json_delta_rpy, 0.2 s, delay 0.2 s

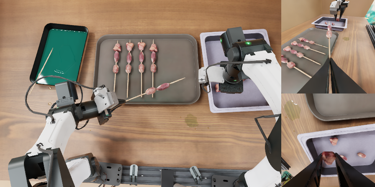R 331 -175 95, -1 -6 -100, 100 3 -1, 31. L 235 171 102, 41 -81 -42, -89 -46 0, 3. Camera 32 53 880, 29 7 -95, 11 -99 -4

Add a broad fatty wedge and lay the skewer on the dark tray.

{"right": {"position": {"x": 1.8, "y": 28.3, "z": -0.1}, "rotation": {"roll": 0.0, "pitch": 0.6, "yaw": 3.0}, "grip": 0.28}, "left": {"grip": 0.00}}
